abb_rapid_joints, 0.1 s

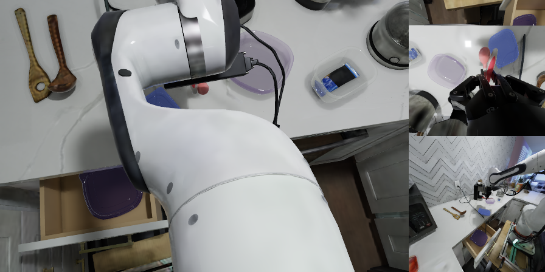R joints 11 -19 -20 -135 -9 120 1, 455 -90 150, 3 -3 -100, 9 100 -2, 24. Camera 136 -28 763, 26 -7 -96, -26 -96 0
MoveAbsJ [11.1,-19.4,-20.3,-134.8,-9.4,120.2,0.6], vmax, fine, tool0;
g_MoveTo 24.3;

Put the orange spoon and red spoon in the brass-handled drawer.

MoveAbsJ [13.6,-25.2,-11.7,-140.8,-9.9,118.1,12.9], vmax, fine, tool0;
g_MoveTo 0.2;
